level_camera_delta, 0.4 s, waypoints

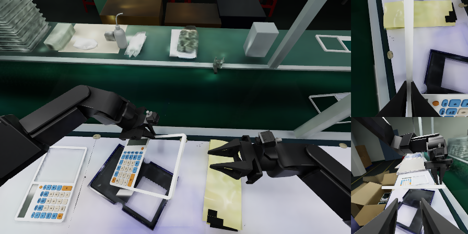R 96 381 104, -100 0 0, 0 17 99, 33. L -72 471 203, 59 79 -13, -24 2 -97, 6. Base. Camera 651, 1 86 50, 100 -1 0

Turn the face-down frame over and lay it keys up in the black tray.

R502500500499500500501 L476518471514515540494 B500500500
